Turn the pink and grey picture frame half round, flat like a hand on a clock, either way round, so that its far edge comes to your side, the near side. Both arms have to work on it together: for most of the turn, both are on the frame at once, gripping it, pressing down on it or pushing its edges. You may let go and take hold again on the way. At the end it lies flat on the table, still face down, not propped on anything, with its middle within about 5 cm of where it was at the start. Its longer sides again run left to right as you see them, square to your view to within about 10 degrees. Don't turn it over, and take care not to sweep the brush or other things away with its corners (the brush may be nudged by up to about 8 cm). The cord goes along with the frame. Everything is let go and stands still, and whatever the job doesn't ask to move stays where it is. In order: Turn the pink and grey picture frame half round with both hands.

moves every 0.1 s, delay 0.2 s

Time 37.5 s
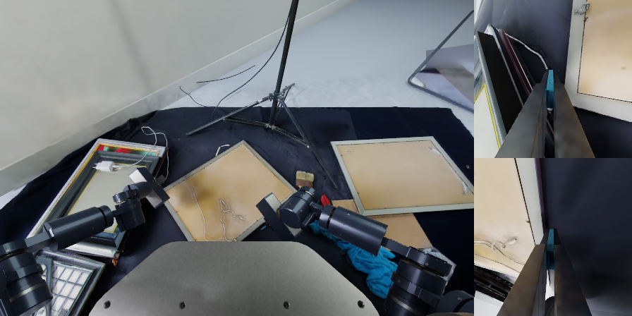C554 R527719325469595504560522423000e594620273 L420718375504580560563545437000e388622274 E500554

R498507502 L502507500
R498506501 L501507499
R499502500e496498503 L501503500e503500500
R497500503 L503500498
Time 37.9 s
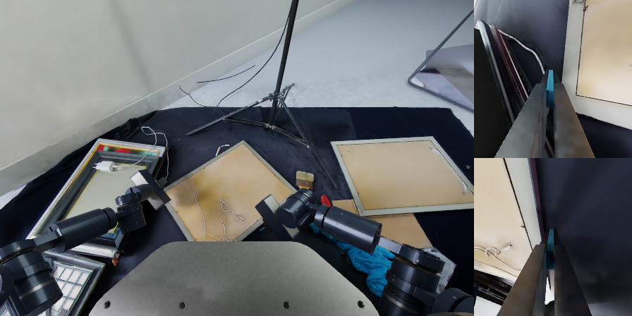C554 R526723326469595504559522423000e590619274 L420722375504580561563545437000e391622274 E500554

R497500503e494495506 L503500498e500501498
R497500505 L503501497
R501500509502498498500 L502501493498498498500
R506500512504496496500 L501500489496495497500
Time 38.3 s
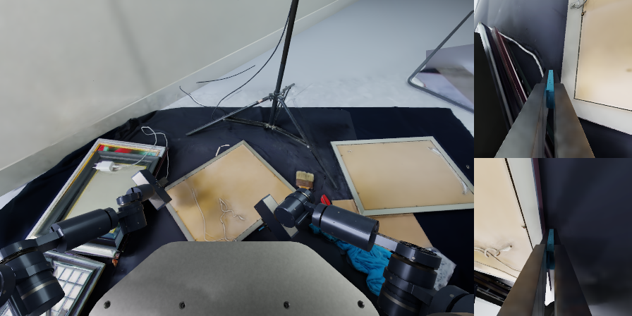C554 R525723326469595503559522423000e589618275 L421721376504579561563545437000e392622274 E500554

R507500512505495496500 L500500488495495497500
R507500512505495496500 L500501488495496497500
R507500511505495496500 L500501489496496497500
R506500511505495496500 L500502487494495496500
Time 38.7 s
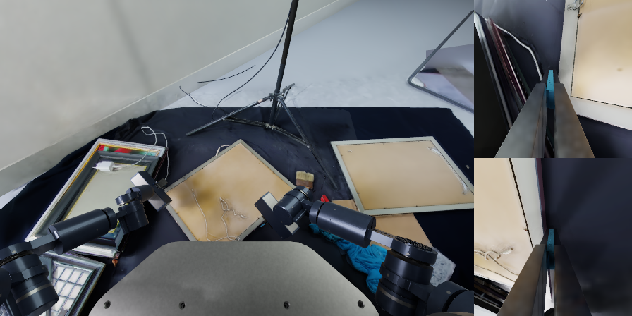C554 R528724330472596506563523426000e587617276 L422721372504582558568541438000e390623273 E500554

R507500510505495496500 L501502485492495496500
R507500511505494496500 L501501485491495496500
R506500510504495497500 L501501487492496496500
R504500509504496497500 L501501487493496496500
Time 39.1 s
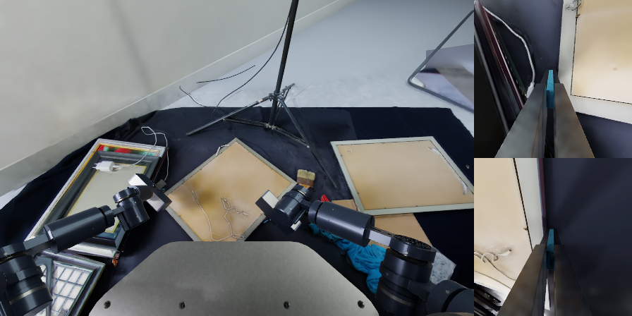C554 R531724335479597511571523434000e586616277 L422721367505587550574530440000e387623273 E500554

R504500508504495497500 L501502486493495497500
R505499509504495497500 L501501486493495497500
R506500509505495497500 L502501485493495497500
R503500506504496498500 L502501489495497498500
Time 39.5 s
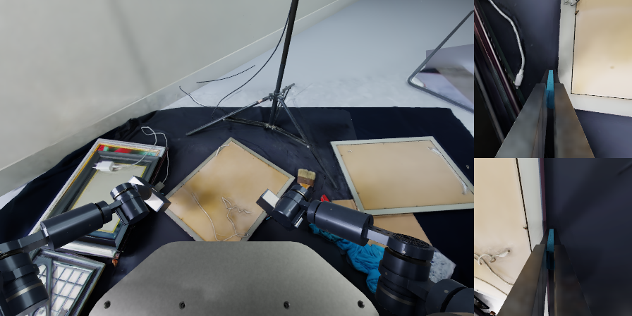C554 R534724338482597515576524439000e585615278 L422721362506591541579521442000e386622274 E500554

R503500505503497498500 L502501489496497499500
R503499507503496498500 L502501487495495499500
R503499508503496498500 L503501485495495499500
R504500506503496497500 L504501485495495500500
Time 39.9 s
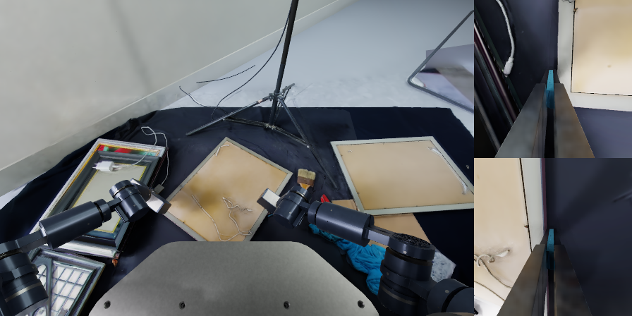C554 R536724342485597520581524447000e586615278 L423721356507594534583513446000e385622273 E500554

R504499507504495497500 L504501485495495500500
R503499506504496498500 L503501488496496500500
R502500505503496499500 L503501488496496500500
R502500505502496499500 L504501486496496500500
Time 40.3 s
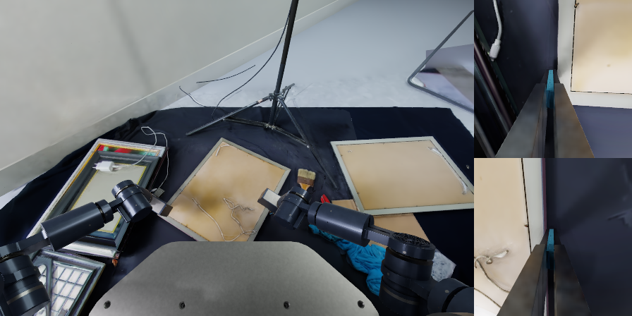C554 R538724345487596524585523453000e586615278 L424722350505596527587509451000e386623272 E500554

R503499505503496498500 L504501485496496500500
R502499505503496498500 L504501485496496500500
R502500505503496498500 L505501485497495501500
R502500506503496498500 L504501486497495501500
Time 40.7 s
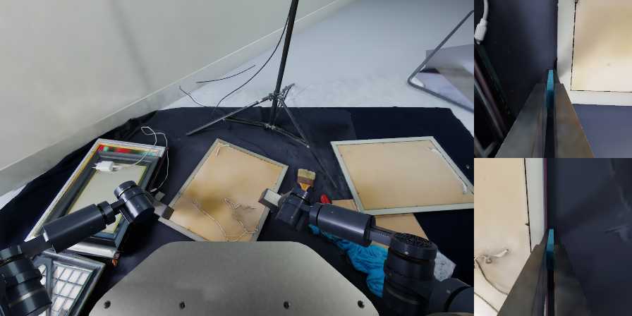C554 R539723346488596527588523458000e587615278 L425722345503597523589507456000e387623271 E500554

R502499505502496499500 L504501487497496500500
R501499505503496499500 L505501487497496500500
R502500506504496499500 L505501486497496500500
R501500507504496499500 L506501487497496500500
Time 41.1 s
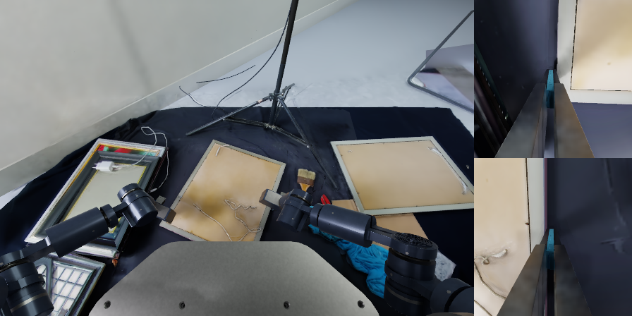C554 R540723349489595530591522465000e588616278 L427722339501598518593506463000e389625269 E500554

R501499507504496498500 L506501486497495500500
R501499507504495498500 L506501486497495501500
R501500506503495499500 L506501486497496501500
R501500504502497499500 L505501490498497500500
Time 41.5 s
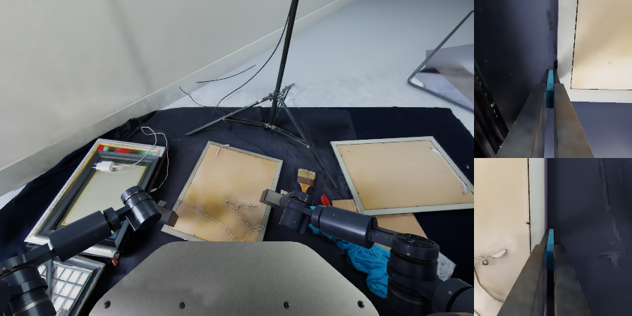C554 R541723352490593535594521472000e589616278 L429722333499599514595505470000e391626268 E500554

R500499506504497499500 L505501490498496499500
R500499510506495499500 L507500488498495499500
R501500510506495499500 L509500487497495499500
R501500510506495499500 L509501487497495499500
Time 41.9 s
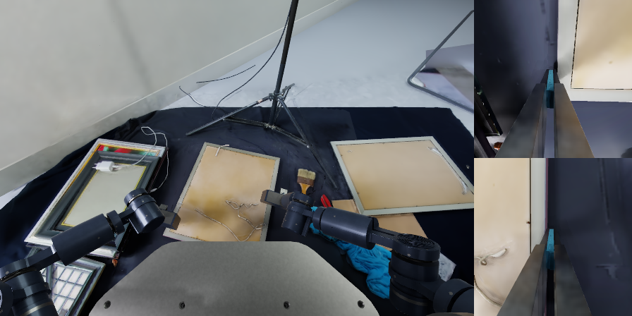C554 R542723355489591540596521479000e589616278 L431723329499599510597504476000e392627266 E500554

R501499509506495499500 L509501488498495499500
R500499509506496499500 L509501488497495500500
R500500510507495499500 L509501488496495500500
R499500510507495498500 L510500489496495499500
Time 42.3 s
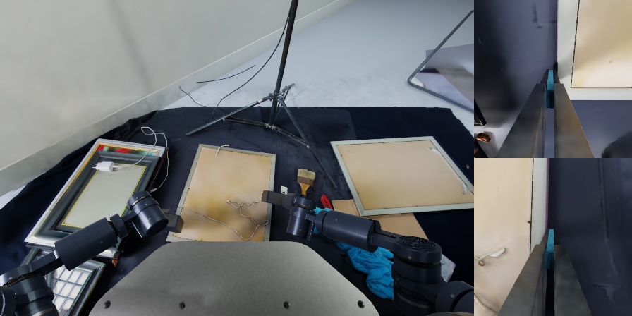C554 R543723359488588546597520487000e590617277 L434723324499600507598502482000e394629264 E500554

R499499510507495498500 L510500489496495499500
R499499508506496499500 L508501490496496499500
R503498503503498500500 L500498495498498499500
R506495500 L494495500
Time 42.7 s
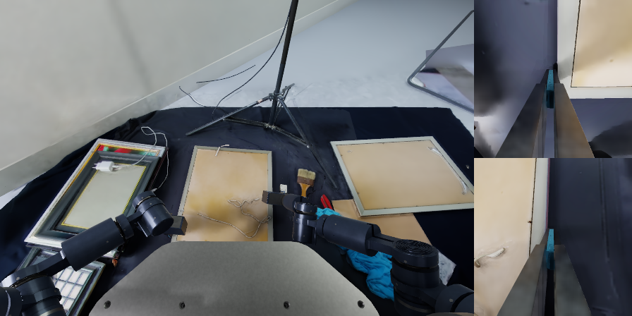C554 R543722363486583555598519496000e590618275 L438723319500600501600501491000e398629264 E500554

R505490500 L495490501
R502486500 L498486500
R500476485494499500500 L499476506502500500500
R500468469488499500500 L499467512503500500500
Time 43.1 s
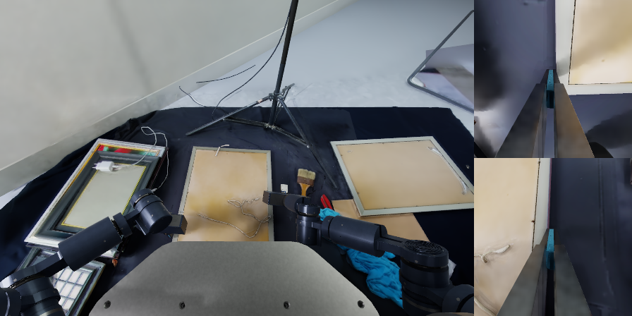C554 R543719363485582556598520498000e596618276 L438719319501600500600499491000e397629263 E500554

R502465465486500500500 L499464515504500500500
R501464464486499500500 L499464516504500500500
R500464464486499500500 L499464515504500500500
R500464464486500500500 L500463515504500500500
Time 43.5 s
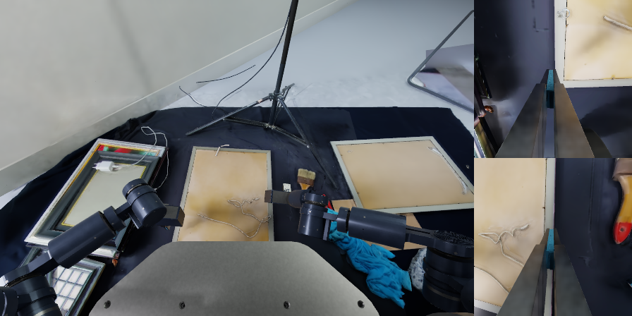C554 R542706350484590541598519497000e609615280 L438706323502600504600499492000e395628264 E500554

R500479480492500500500 L500479509
R501495495 L499495503
hold
hold
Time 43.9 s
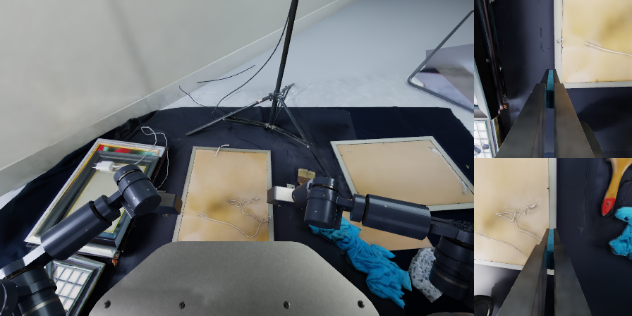C554 R542694340483595528598519495000e615611283 L438694328502600509600499491000e395627267 E500554

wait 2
R500505497499500500500 L500505502
R500510494497499500500 L500510504501499500500
R500512492497499500500 L500511505
R499512492497500500500 L500512505502500500500
R499513492496499500500 L500512505
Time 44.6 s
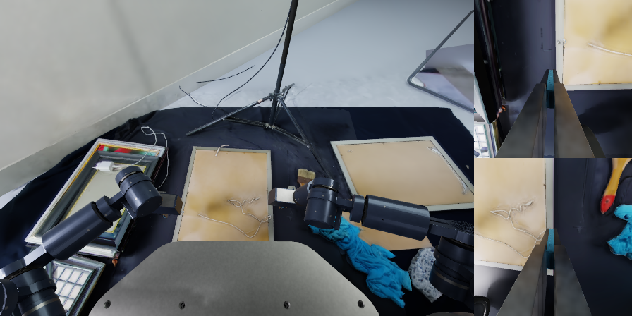C554 R543697339484595526598518495000e614611283 L437697329501600509600499492000e395627267 E500554

R499512492496499500500 L499512504501499500500
R499508495 L500508503
R499508495498500500500 L500508503501500500500
R500511493497499500500 L500510504
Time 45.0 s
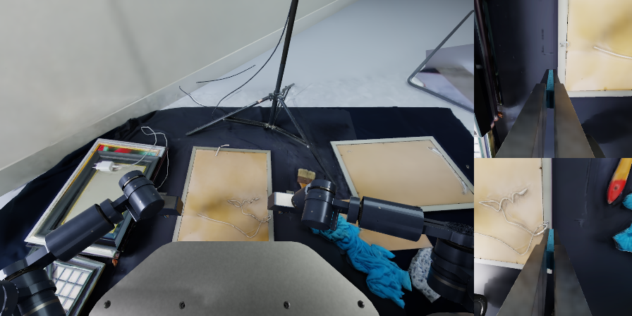C554 R543702336484597521598517495000e613612282 L437702331501599511600500493000e395627266 E500554

R500512492496499500500 L500511505502500499500
R499512492496499500500 L500511505
R499512492497499500500 L499512505501499500500
R499512492497500500500 L500512505
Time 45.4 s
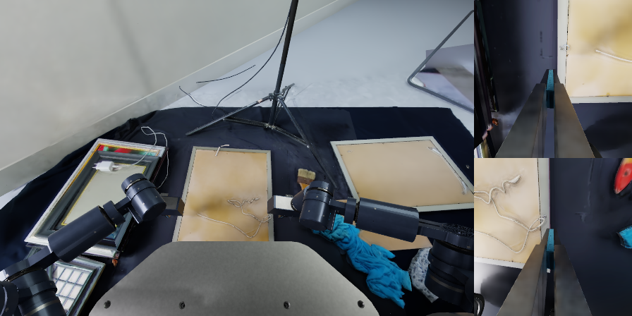C554 R543707333484597516598517495000e611613282 L437706333502599513600499493000e395627266 E500554

R499509495 L501508503501500500500
R499508495497499500500 L500507504502500500500
R500511493496499500500 L499510505
R499512492496500500500 L500512505501499500500
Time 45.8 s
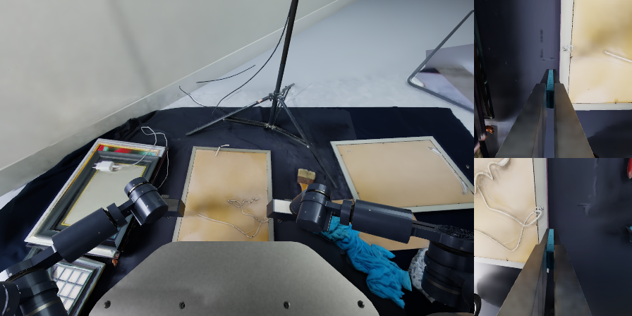C554 R543711330484598513599516495000e609614281 L437711334501599514600500493000e396628266 E500554

R499512492497499500500 L500512505502499500500
R499512492497499500500 L500511505
R499512492496500500500 L500511504501500499500
R499508495 L500508503
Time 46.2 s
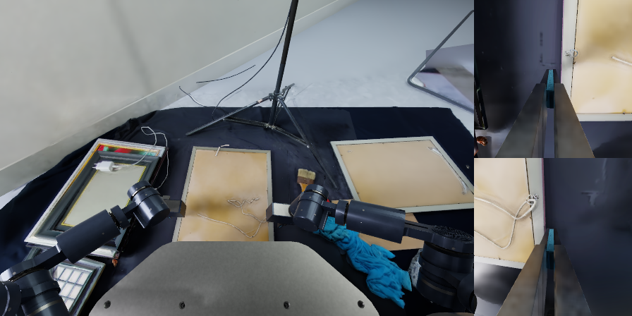C554 R543716327485599507599516496000e606614281 L437716336501599517600500494000e397628266 E500554

R497509498 L502509502
R496512500 L504512501
R495513500 L504513500
R497508500 L502508500
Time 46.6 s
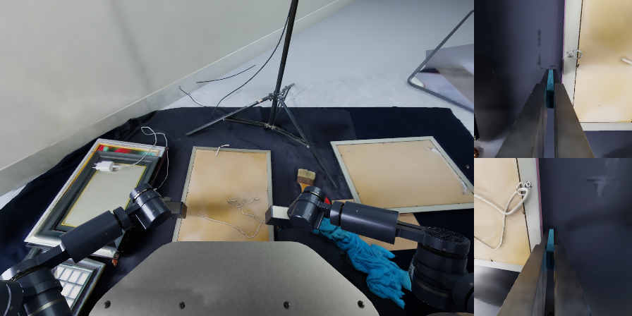C554 R543721325485599504599515495000e603615281 L437720337502599517600499494000e398627267 E500554

R492502500 L507502500
R487500500 L512500500
R489500500 L510499500
R499500504502497499500 L508499495499497500500
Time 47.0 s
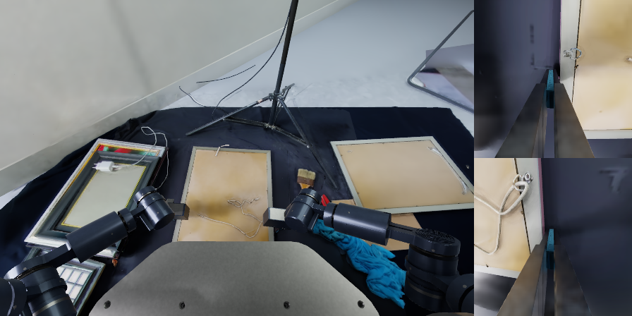C554 R541723325485599504599515495000e599615280 L438723337502599517600499495000e400627267 E500554

R505499508504495498500 L509500489497495499500
R507499510505494498500 L510500488495494498500
R506499510505494499500 L510500488495494498500
R505499508505494499500 L509499489496495498500
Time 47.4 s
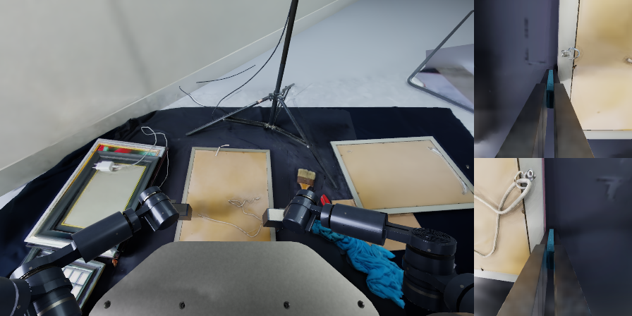C554 R543724327489599506599511500000e598615280 L441723334500599514600500499000e403627267 E500554

R501499505503497500500e504500500 L506499494498497499500e498499503
R502499506503497500500 L507500494498496498500
R500499504502497500500e502500500 L505500496498498498500e498498504
R501499506503496499500 L507500494497497498500
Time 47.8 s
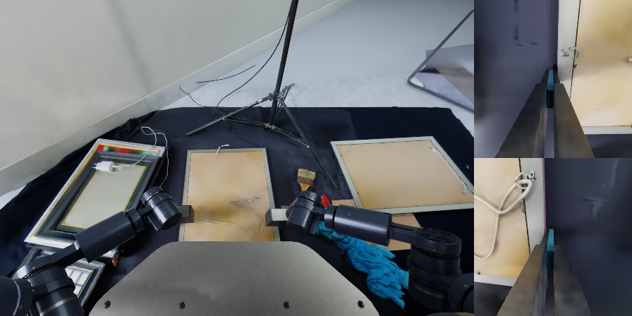C554 R546724330490599511599509507000e600615280 L444723330501600509600498506000e404627268 E500554

R503499509504495499500 L509500491496495498500
R501499506503496500500e504500500 L507500493497496499500e501499503
R501499506503496500500 L508499493497496498500
R502499507504496499500 L508499493497496498500
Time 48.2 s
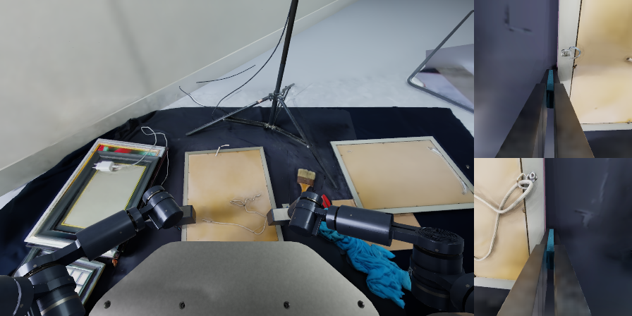C554 R547724332491599514599507512000e601615281 L446724327503600505599497511000e405626268 E500554

R500499504503498500500e502500500 L506500496499498499500e499499502
R500499506503496500500 L507500495498497498500
R500500505502497500500e501500500 L505500496498497498500e499498504
R500499507503496500500 L508499495497496498500
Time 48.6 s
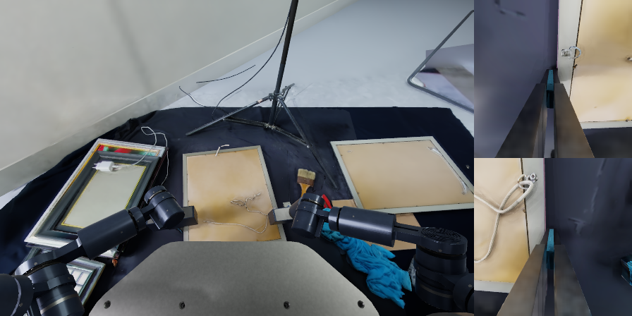C554 R549724335492598519598505517000e603615281 L448724324504600501599496516000e405626269 E500554

R501499509505494500500 L511499492496495498500
R501499506503497500500e503500500 L508500494498496498500e501499502
R501499507503497500500 L508500494498496498500
R501499507504496499500 L508499494497496498500
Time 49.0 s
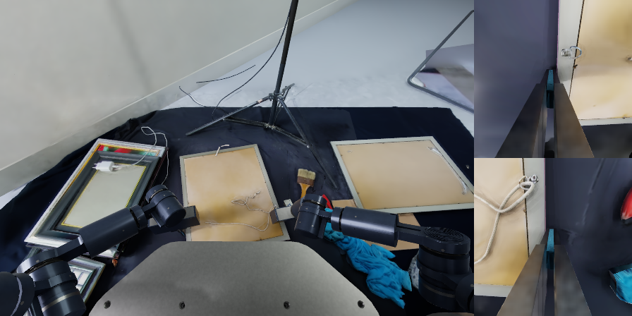C554 R551723338492597523597503522000e604615281 L450724322506600497598495521000e406625270 E500554

R499499504502497500500e501500500 L506499497498498498500e500498503
R499499507503496501500 L508500496498496498500
R501499512506494500500 L512500494497494497500
R500500507504496500500e502500500 L509499496498496498500e500498503
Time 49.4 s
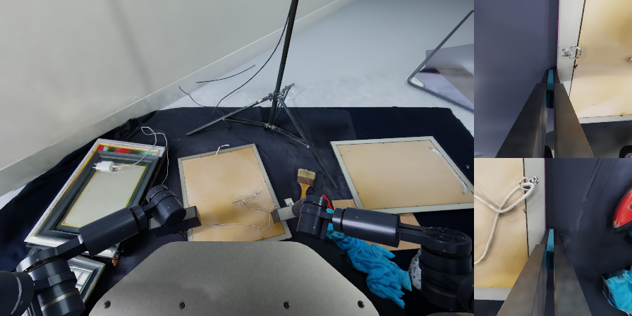C554 R552723341492596526596501527000e605615281 L453724319509599494596493527000e405625271 E500554

R499500507503496500500 L509499496498496498500
R501499511505495500500 L511499494497495497500
R500499508504496501500e503501499 L509499496498497497500e501498503
R497499503 L506499499499498498500
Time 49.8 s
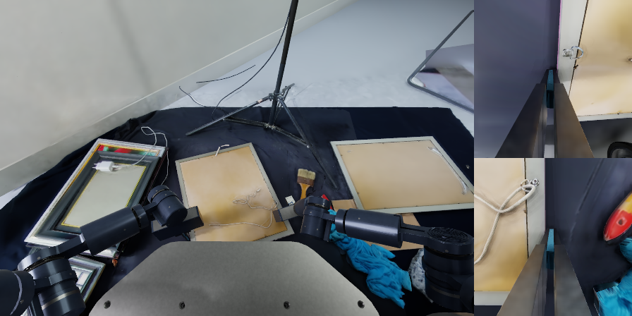C554 R554723345491594532594498533000e606615280 L456724316512599491594492533000e406625272 E500554

R498499507503497501500 L507499500498496498500
R499499512506495501500 L511499499498495498500
R498499508504497501500e503502498 L509499499499497498500e501499502
R499500507504497501500 L508499499499497498500
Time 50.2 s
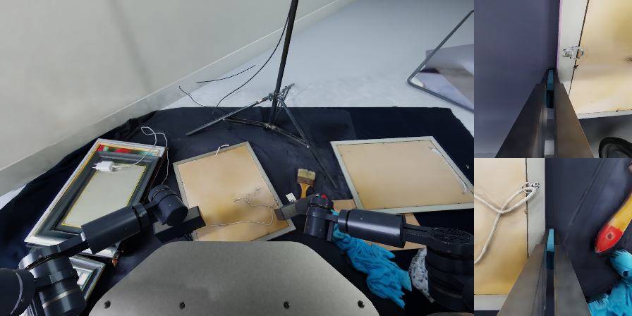C554 R555723349489592537593496537000e608615280 L459724315515598488592491538000e406624272 E500554

R499499511506495502500 L510499499499495498500
R499499510505496502500 L510499499499496498500
R497499504e500501499 L506500500e499498503
R497499506504497501500 L507500500499497498500
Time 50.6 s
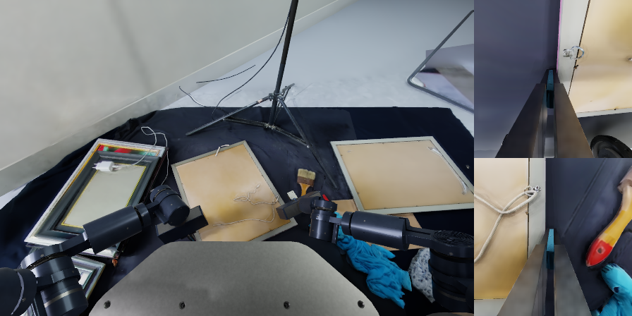C554 R556723353486589542591494542000e609616279 L462724314517598487590490543000e407624273 E500554

R498499512507496501500 L510499500498495497500
R497500507505497502500e501503496 L508499500499497498500e501499502
R497499507505497502500 L508499500499497498500
R498499509506496501500 L510499500499496498500
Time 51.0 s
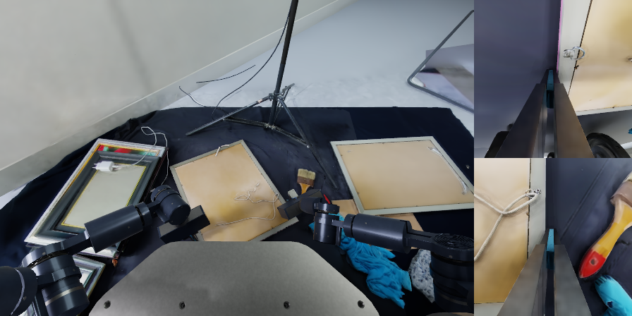C554 R556723357484586548589491545000e610617278 L464724313520597486587489547000e408623273 E500554

R497500504503498501500e499504496 L508498500500497498500e500499502
R497500506503497500500 L508499500499497498500
R496499505503498500500e496502498 L506499500499498498500e500498503
R496499507504498499500 L509498500499497498500
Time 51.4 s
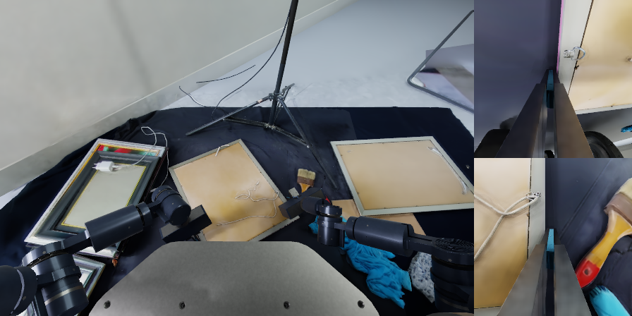C554 R557722360482583553587489547000e610618276 L466724313523596485585488551000e408623274 E500554

R497499511505496499500 L511499499498494497500
R496499507503497500500e494502498 L509499500499496498500e501499501
R496500507504497499500 L509499500499497498500
R496500507504497499500 L509498500499497498500
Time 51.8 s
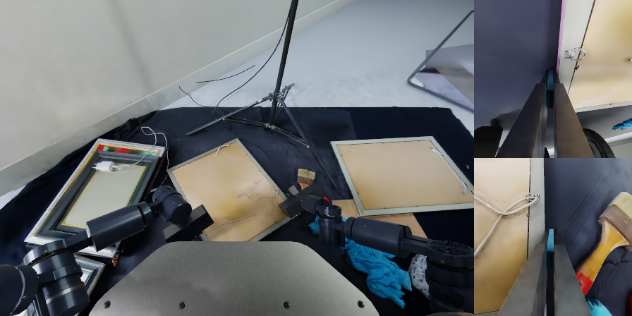C554 R557722364482580557585484550000e607619275 L469724312526595484582487556000e408623274 E500554

R495500502e496501499 L506499500e499500501
R496499506502497499500 L509499500499496498500
R496499505502498499500e493500500 L508499500499497498500e499500501
R495499507502497499500 L510498499499496497500
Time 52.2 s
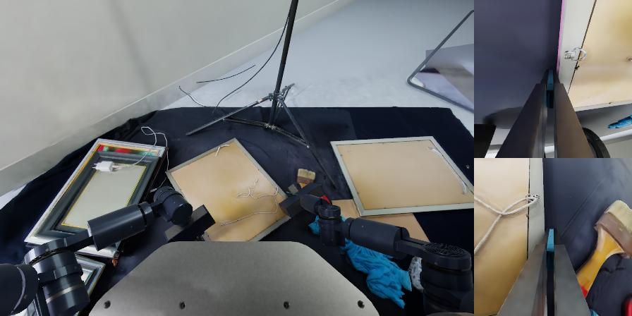C554 R558722367482578560583480551000e605620274 L472724311528595484580486559000e409622275 E500554

R495500505502497499500e491501499 L508498500500497497500e498500501
R494499507503497499500 L509499499499496497500
R494500504e490501499 L507499500499497498500e501499502
R494500506502497498500 L510499500498496497500
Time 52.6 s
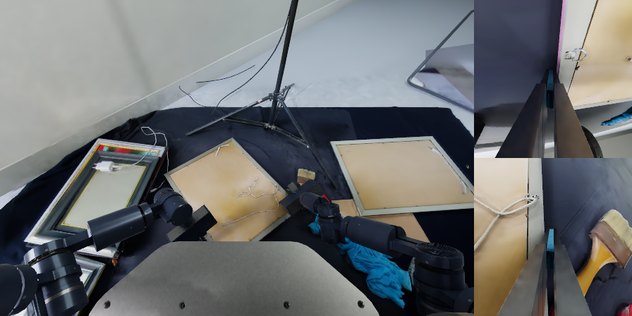C554 R558722370482577562581476553000e602620274 L474724310531594484577485562000e408622275 E500554

R495500505501497499500e487500499 L508499500499497498500e502499502
R494499504501497499500 L507498500499497498500
R500497504 L501497498
R504495505 L495495494
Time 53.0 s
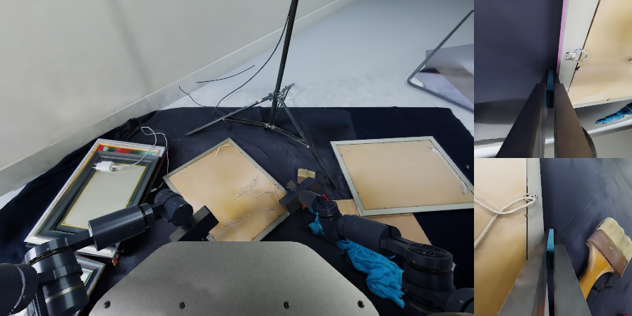C554 R558722373483575564579472555000e596620274 L477724309535592483573485566000e408622275 E500554

R505496504 L494496494
R502492501 L497493497e497506490
R500486500 L499488500e500505491
R498475489495507503500 L490475512505506503500
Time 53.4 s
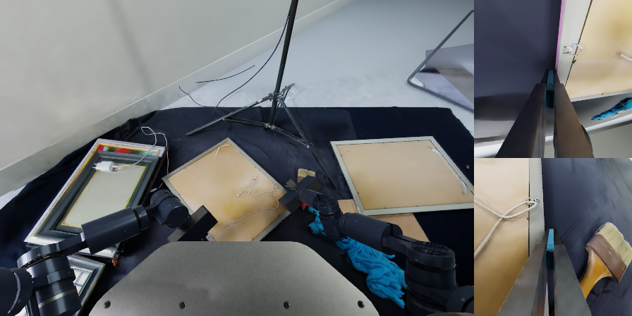C554 R557721373480575563578472557000e597619275 L477721309538591484571482568000e405624273 E500554

R494466478491512504500 L478465524509512506500
R493464474489514505500 L472463529510514507500
R492463475489514505500 L473462529510514507500
R492462474489513505500 L473462529511513507500e491492511
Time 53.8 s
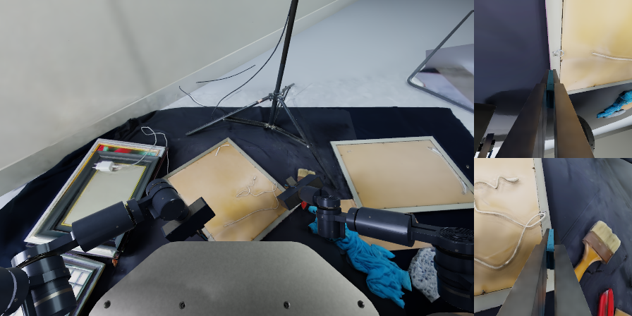C554 R554709367483579558584481550000e613613281 L473709314531594488579481558000e401623274 E500554

R491462474489513505500 L473461530511513507500e493492509
R491462474489513505500 L474462529510513507500
R490462474489513505500 L474461530510514507500
R490462474489513505500 L473462529510514507500
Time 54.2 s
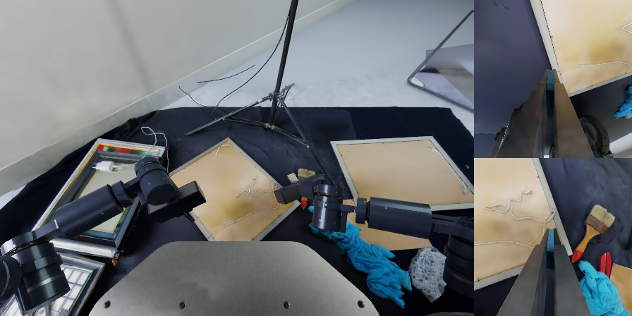C554 R551695357488586549593492537000e618609284 L463695325521598496590482540000e397620279 E500554

R489462474489513505500 L473461530511513507500e492489511
R489462474489513505500 L474461530511513507500e494490509
R488462474489513505500 L474461529510513507500
R493478485494507503500 L485478517506507504500
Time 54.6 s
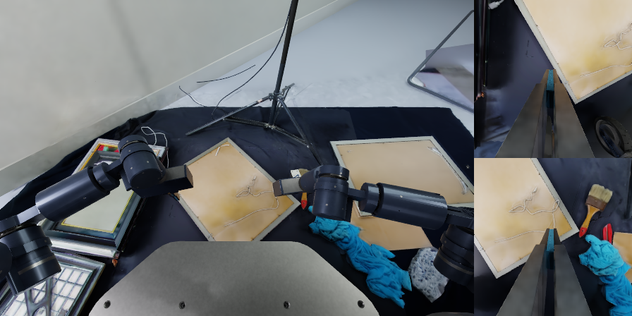C554 R547677345490593535599505515000e617606287 L450676339510599510598489515000e391613286 E500554

R498494496 L496494505
hold
hold
hold
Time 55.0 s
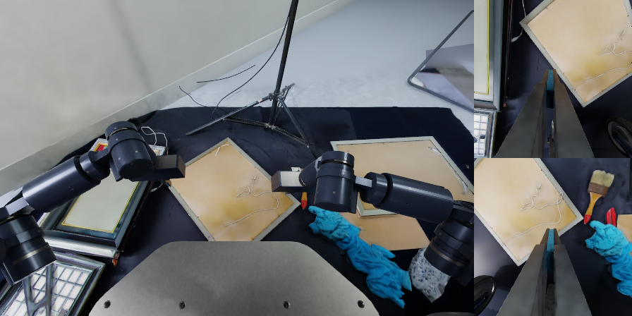C554 R544669340489595528599510506000e615604289 L445668345506598517600493505000e389609289 E500554

B500504495
B500509491
B500514487
B500518486
B499520485
B499521484
B499521484
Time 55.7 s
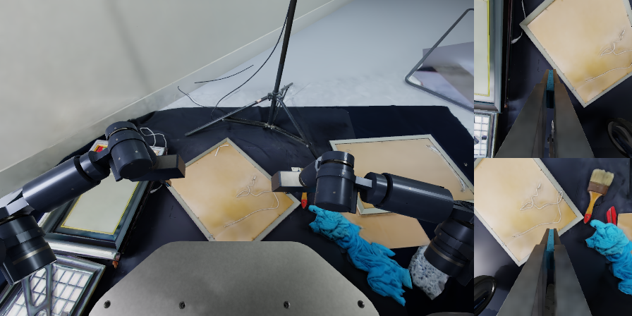C554 R542670340489595528599510505000e613606289 L442670346506598517600493505000e386611290 E500554

B499521484
B499521484
B498521484
B498521484
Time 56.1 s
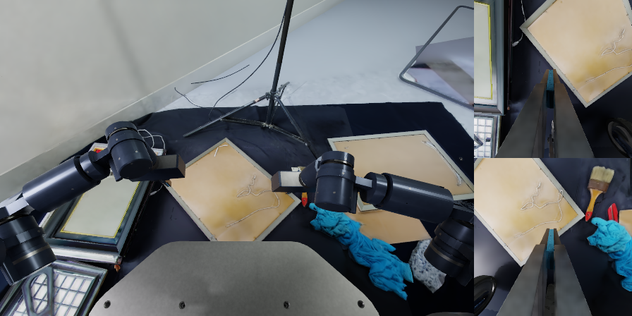C553 R548666342489595529599510503000e618601290 L449665350507598517600493503000e392607295 E500554

B498521484
B499521484
B499521484
B499521484
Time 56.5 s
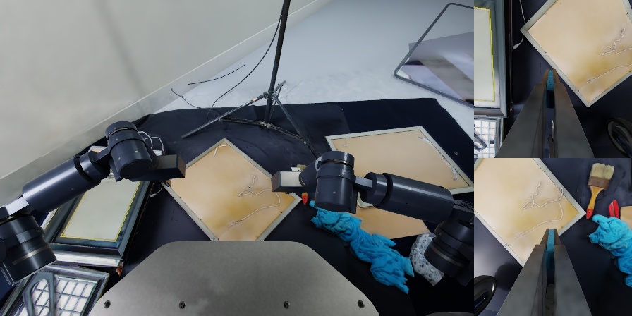C554 R543669338489595528599510505000e614604288 L444668345506598517600493505000e388610289 E500554

B499521484
B499521484
B499521484
B498521484
